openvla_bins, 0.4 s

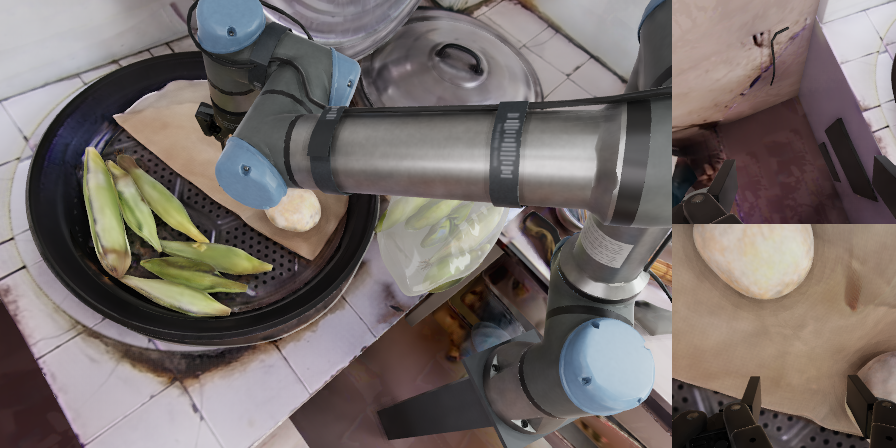R -162 -130 778, -14 32 93, 96 29 5, 60. L -652 29 237, -31 -1 95, 92 -24 30, 88. Camera 756, 18 -46 -87

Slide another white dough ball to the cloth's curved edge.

178 198 109 143 115 101 173 128 128 128 128 128 128 255
